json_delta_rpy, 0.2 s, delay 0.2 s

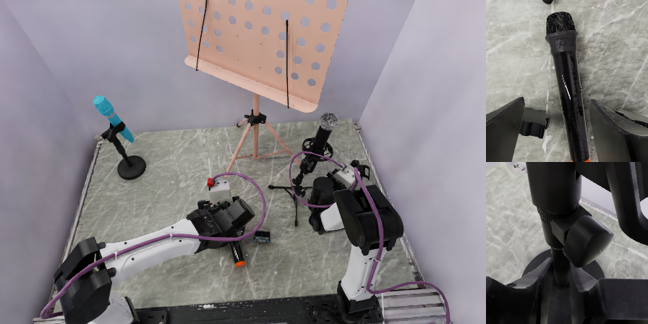R 397 -393 79, 65 -75 -12, -76 -65 -4, 16. L 263 33 123, 72 3 -70, 6 -100 2, 66. Camera -84 -25 924, 57 -2 -82, -6 -100 -2

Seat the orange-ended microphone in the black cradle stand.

{"right": {"grip": 0.00}, "left": {"position": {"x": 6.5, "y": -3.8, "z": -4.9}, "rotation": {"roll": -0.4, "pitch": 4.3, "yaw": 1.6}, "grip": 0.71}}
